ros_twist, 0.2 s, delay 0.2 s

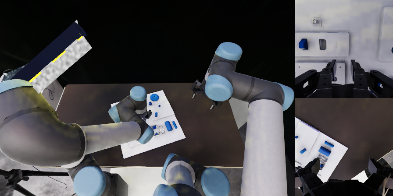R 329 -238 309, -1 3 -100, -65 -76 -1, 85. L 354 61 59, 1 0 -100, 32 -95 0, 27. Camera -87 9 934, 57 2 -82, 1 -100 -1

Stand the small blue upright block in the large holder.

right_twist: {linear: {x: 0.000, y: 0.000, z: 0.000}, angular: {x: 0.00, y: 0.00, z: 0.00}}
right_gripper: {position: 0.085}
left_twist: {linear: {x: -0.001, y: 0.016, z: -0.001}, angular: {x: 0.00, y: 0.00, z: 0.00}}
left_gripper: {position: 0.027}
